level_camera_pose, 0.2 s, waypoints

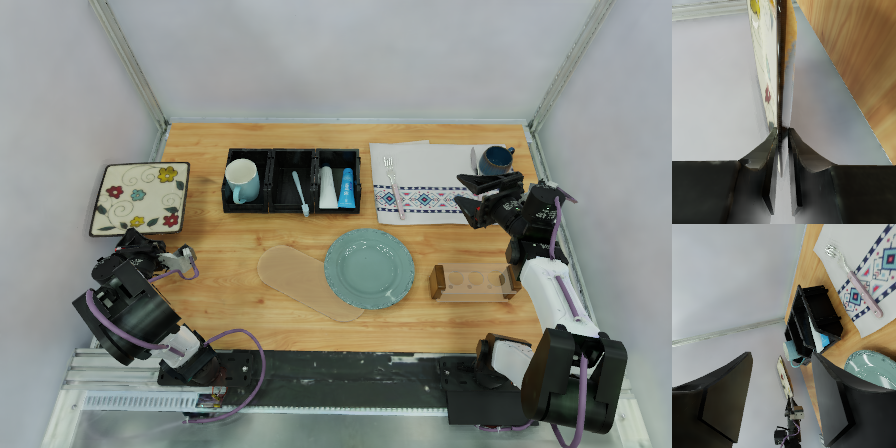R 273 730 515, -32 31 90, 11 95 -29, 54. L -480 832 464, -11 23 97, 0 97 -23, 9. Camera 947, -1 86 51, 100 1 0
R568683379468531590511595471054 L380708366489523597500597477009

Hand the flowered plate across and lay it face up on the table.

R568683379468531590511595471055 L383716365494526596503597475000
